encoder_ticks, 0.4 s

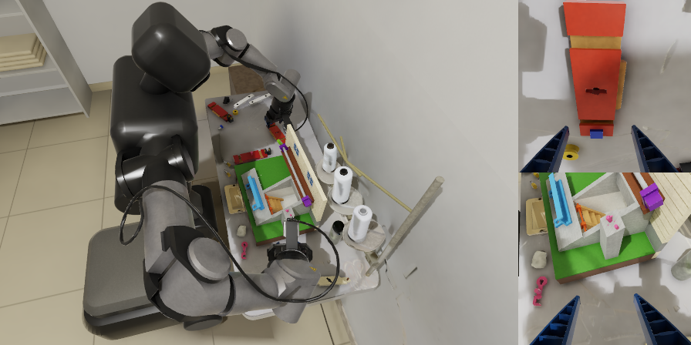R joints -17 -103 49 -97 21 -50 -26, 289 -322 193, 18 68 -72, 98 -21 4, 52. L joints -76 46 -96 -60 -92 -66 -50, 424 326 54, -6 24 -97, -96 -27 -1, 58. Camera 115 -677 1085, 14 58 -80, 97 -23 0
1852,873,2605,939,2285,1484,1747,52,1178,2575,952,1367,1006,1292,1477,58

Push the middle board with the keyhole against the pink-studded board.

1852,873,2605,939,2285,1484,1747,53,1179,2567,948,1381,1001,1293,1507,58
